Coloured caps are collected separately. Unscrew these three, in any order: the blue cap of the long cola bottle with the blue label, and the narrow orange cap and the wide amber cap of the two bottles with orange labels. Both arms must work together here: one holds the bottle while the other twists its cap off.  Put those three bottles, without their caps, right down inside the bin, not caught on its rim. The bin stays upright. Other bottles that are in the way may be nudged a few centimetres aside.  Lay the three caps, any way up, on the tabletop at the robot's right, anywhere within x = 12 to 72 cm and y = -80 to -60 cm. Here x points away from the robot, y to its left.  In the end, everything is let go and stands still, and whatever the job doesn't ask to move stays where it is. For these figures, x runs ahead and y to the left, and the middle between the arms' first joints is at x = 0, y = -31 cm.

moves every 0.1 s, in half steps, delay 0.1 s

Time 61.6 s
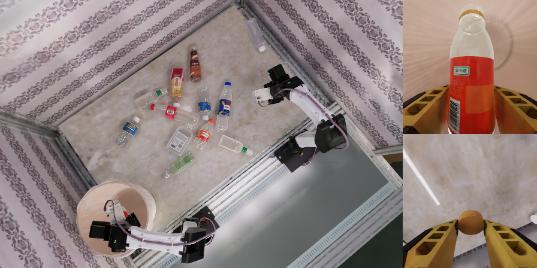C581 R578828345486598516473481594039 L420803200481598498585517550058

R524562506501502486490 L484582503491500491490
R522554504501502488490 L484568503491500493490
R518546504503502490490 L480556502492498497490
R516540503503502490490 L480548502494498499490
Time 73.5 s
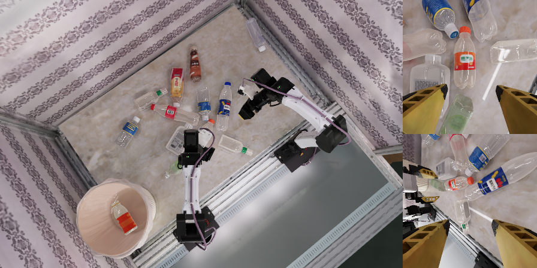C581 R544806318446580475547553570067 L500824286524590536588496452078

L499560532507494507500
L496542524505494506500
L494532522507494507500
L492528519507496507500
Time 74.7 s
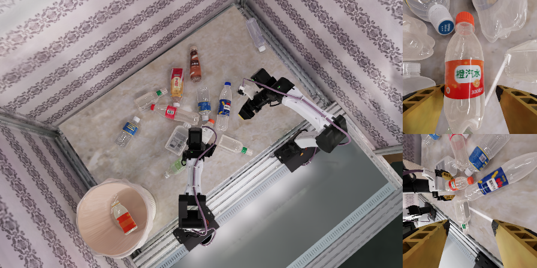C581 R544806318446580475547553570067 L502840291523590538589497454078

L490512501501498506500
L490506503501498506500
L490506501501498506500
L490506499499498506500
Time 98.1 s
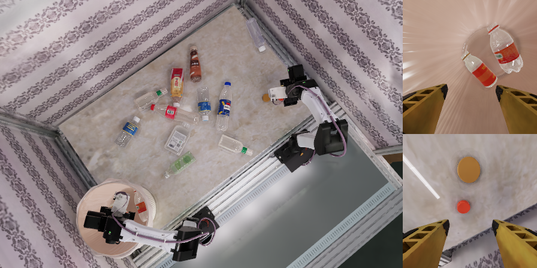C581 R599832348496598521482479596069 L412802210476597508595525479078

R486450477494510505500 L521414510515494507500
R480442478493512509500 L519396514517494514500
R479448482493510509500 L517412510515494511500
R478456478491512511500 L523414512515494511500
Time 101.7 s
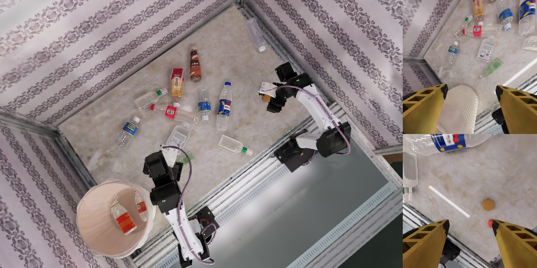C581 R576816333473596498526510596069 L464767263483588544595526485078

R466476475483512515500 L529522557510492495500
R462476473481514514500 L542534566509494493500
R468478475483510513500 L529522557510494495500
R468476477483512513500 L529524559510492495500
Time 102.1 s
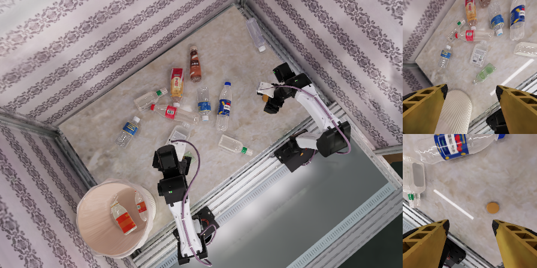C581 R573815331470595495531515594069 L472772269488589545596522484078

R468476477483512515500 L533528561510492495500
R464474475483514515500 L546536566508494495500
R468476477483512515500 L533528557508494497500
R466474477483512515500 L533528559510492495500
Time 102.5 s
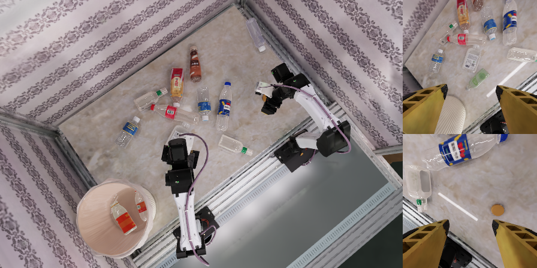C581 R571814330467594492535520592069 L480778275492589544597517483078

R466474479483512515500 L537528559512492495500
R462474477483512515500 L549538564510494495500
R466474481485510513500 L537530557510494495500
R466474481485510515500 L537530557510492495500
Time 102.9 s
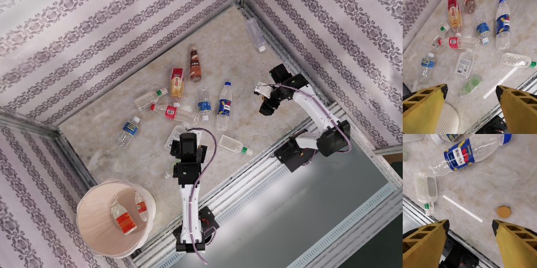C581 R568814328464593489539525589069 L487785280496589545598513482078

R463472483485512515500 L541530558512492495500
R460472480483514515500 L555538563513494493500
R463472485485510515500 L541532554510494495500
R463472487485512515500 L539532556512492495500
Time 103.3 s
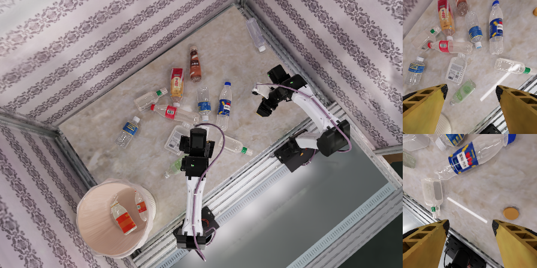C581 R565813326461591486542531585069 L496791285499589545598510482078

R463470487486512517500 L545532558512492495500
R459470484484512517500 L559542561513494493500
R461470489488510517500 L546534552512494495500
R461470489488510517500 L544534552512494495500
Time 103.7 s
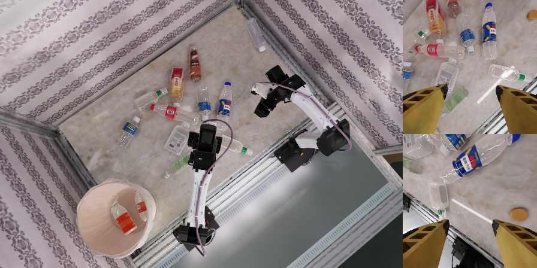C581 R563812324459590483546536581069 L504798290503589546598506482078

R459470488486512517500 L547532554515494493500
R457468488486512517500 L557538559515494493500
R461470491488510517500 L548538550512494495500
R462470493489508515500 L540530546514494495500
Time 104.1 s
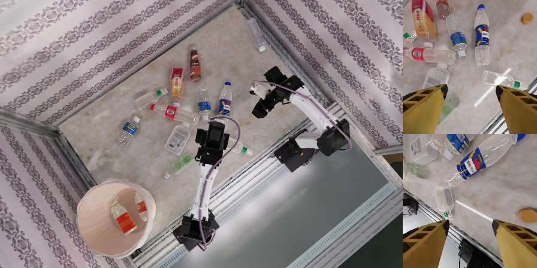C581 R560811322456588481549541577069 L512804295506588547598503482078

R464472495491508515500 L532522543514494495500
R464472493491506515500 L531518541514494495500
R466470495493506515500 L529520539512494497500
R468472495493504515500 L523518534512494499500
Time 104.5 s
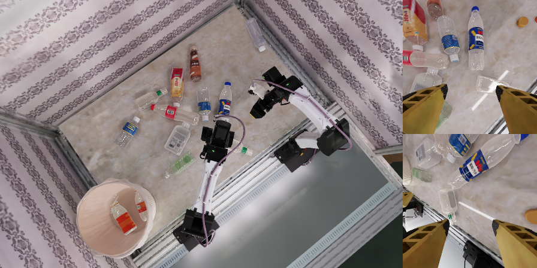C581 R558811322454586479551545573069 L518808298508587549598501482078

R470472495495504514500 L519514532510494499500
R472472496495504514500 L515512529510494499500
R472472496495502514500 L514512529510494499500
R472472498495502514500 L514512527510496499500
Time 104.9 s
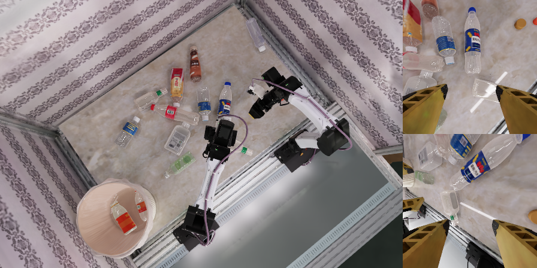C581 R557811321453586479552547571069 L521811300509586550598500482078

R472474498495502514500 L516514525508496501500
R474474498497502514500 L512512523508496501500
R474474498497500514500 L508508523508496501500
R476474498497500514500 L504502520508494501500
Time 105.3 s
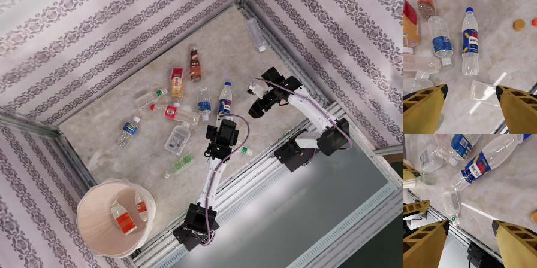C581 R556810321452585478553548570069 L523812301510586551598499482078

R476474496497500514500 L500502520508494501500
R480478498499500510500 L500502518508496503500
R488484499499500508500 L500502518508496503500
R494490499 L501504516506496503500
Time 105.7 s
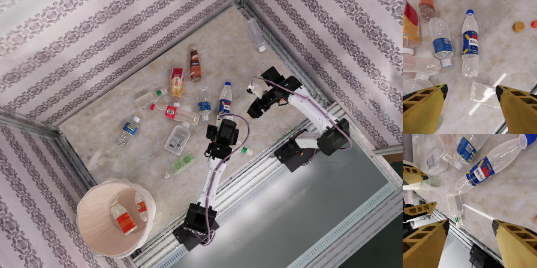C581 R554808321448583478551551570069 L523812302510585552599499483078

R498496500 L501504510
L499502506
hold
hold
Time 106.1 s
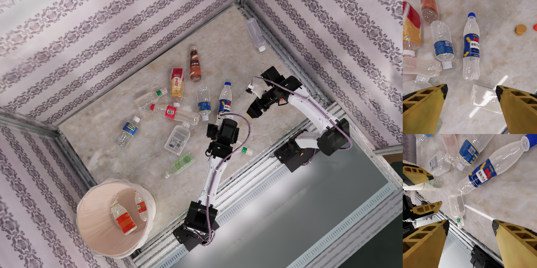C581 R553807320447582477550552569069 L523813303508584554599500485078

hold
hold
L501514508496500500500
L502530520492500499500
L503554532490500501500
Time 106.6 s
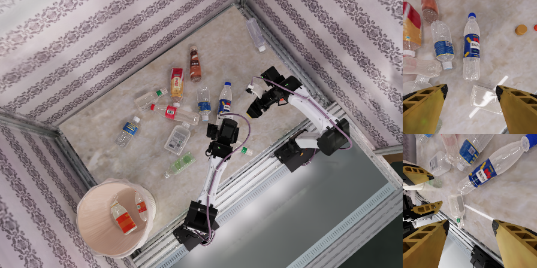C581 R553807320447582477550552569069 L523814303508584553599501485078

L504560545492500499500
L506538547498500498500
L508532549503502494500
L506528549507502493500
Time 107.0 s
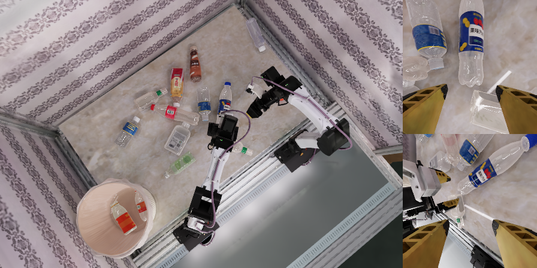C581 R553807320447582477550552569069 L524828306505589545599502485078

L504530547509500493500
L501516538506500495500
L499514534506500495500
L497514530505502494500
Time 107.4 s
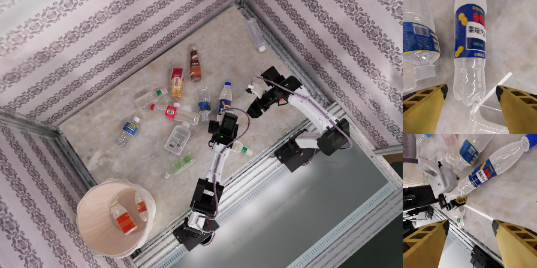C581 R553807320447582477550552569069 L525835310505589546599502485078

L497516530505502494500
L498516528
L498510526
L498506524
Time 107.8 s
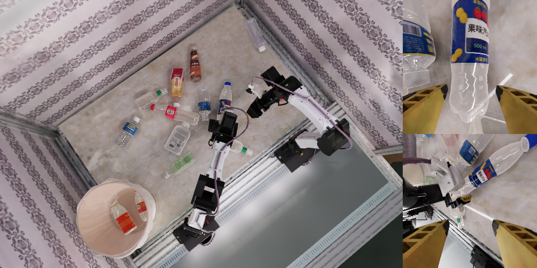C581 R553807320447582477550552569069 L525839312505588547599502485078

L498504524
L498504524504502496500
L498504524
L498498522
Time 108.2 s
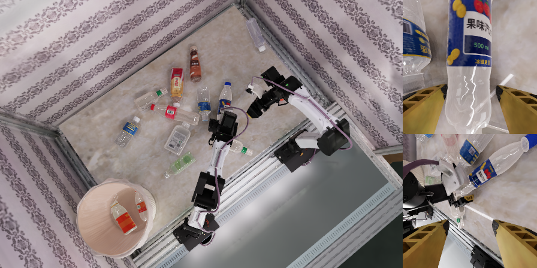C581 R553807320447582477550552569069 L525842313505588547599502485078

L498494520
L496490518
L496488518
L497488516
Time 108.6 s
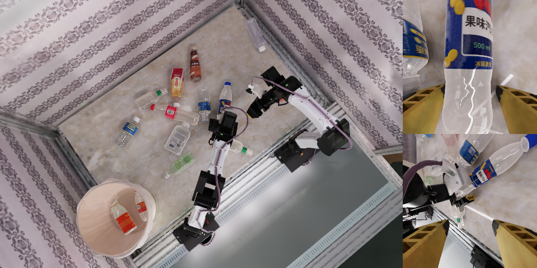C581 R553807320447582477550552569069 L525843314505588547599502485078

L497488516
L499488516
L501490512
L502496504
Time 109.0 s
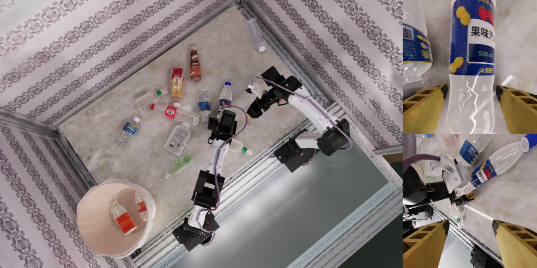C581 R553807320447582477550552569069 L525842316506587548599501486078

hold
L500502496
hold
hold
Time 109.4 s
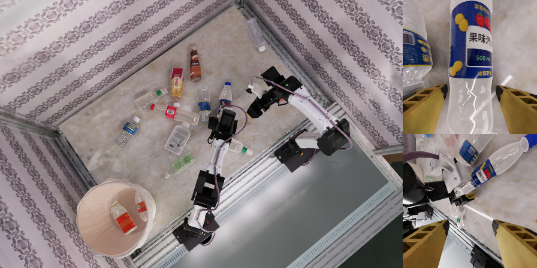C581 R553807320447582477550552569069 L525841316507587549599501484078

L498502498
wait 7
L498502498498500500460
L498502498498500500460
L498502498498500500460
L500502498498500500460
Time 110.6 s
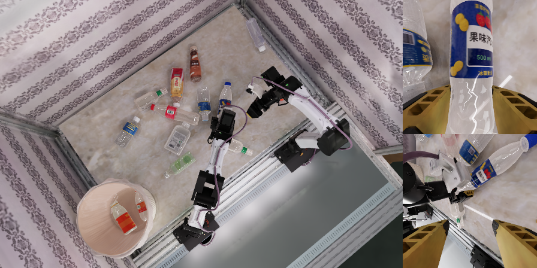C581 R553807320447582477550552569069 L525841316507587549599501484054

L500502498498500500460
L500502498498500500460
L500480498
L502456498
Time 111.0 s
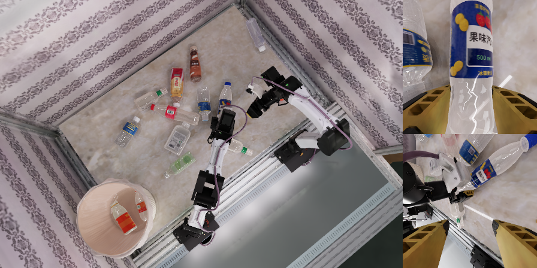C581 R553807320447582477550552569069 L525841316507587548599500484054

L496430498
L494406499502504498490
L488388497506506497490
L473378492508516495490
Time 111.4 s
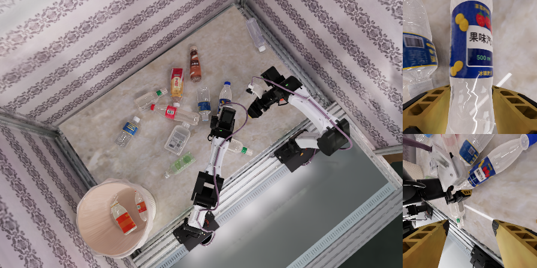C581 R553807320447582477550552569069 L524837316507589544599501484053

L461370489513526493490
L457374488515530493490
L449390484517538493490
L448404477517546491490
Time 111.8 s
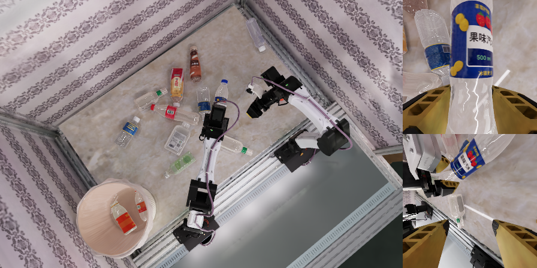C581 R553807320447582477550552569069 L516825315512589544597498476053

L464422479515542491490
R490496495494504501500 L460436470517546491490
R479492492490508505500 L459444462519550492490
R479492492490508505500 L475452464517544493490
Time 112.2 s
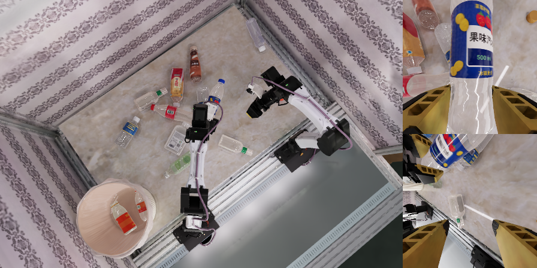C581 R553807321447582477551552568069 L505818314523587544592496461053

R459484482479514510500 L465454461521544492490
R444476473469520515500 L464458457523550492490
R446476475471518515500 L480462458521542492490
R440472475466520517500 L466462455525542492490
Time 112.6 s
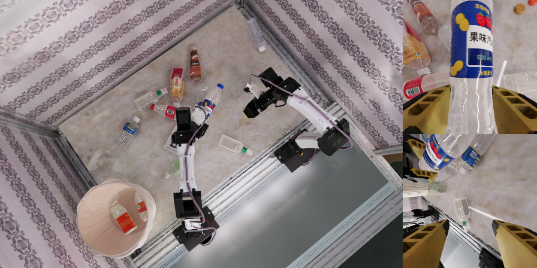C581 R549806319443579476555558561069 L495816310533583544584496445053

R436470474460524519500 L468462449527548490490
R444474475466520517500 L484464454525542490490
R442470475462520517500 L472466449529542490490
R438470473458522518500 L475470442531546491490
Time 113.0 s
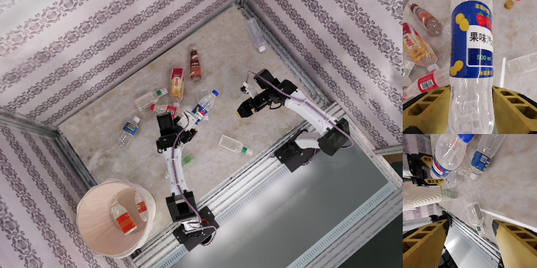C581 R541802317436572473557568547069 L485815305542579545574498433053

R448476475463516515500 L488468449529540490490
R446474473459518514500 L481470444533538491490
R444472471455518514500 L483472440535542489490
R454480474461514513500 L493472445531536489490
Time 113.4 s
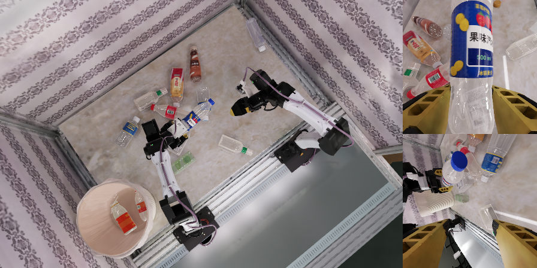C581 R533797315428563471556577530069 L476815300551573546563505423053

R456480474461512513500 L491474447533532489490
R460482478463512511500 L501482448531532489490
R460482476463510511500 L505486448527530488490
R466486477469508509500 L506486454523524488490
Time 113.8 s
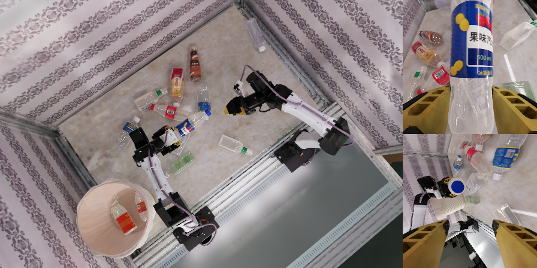C581 R527793313423555468554583512069 L469814294557566549553516417053

R470488479471506508500 L519490466515518487490
R474490480473504506500 L528494476507514487490
R475490482477502506500 L532498481501510486490
R479494482479502506500 L530498483499506486490
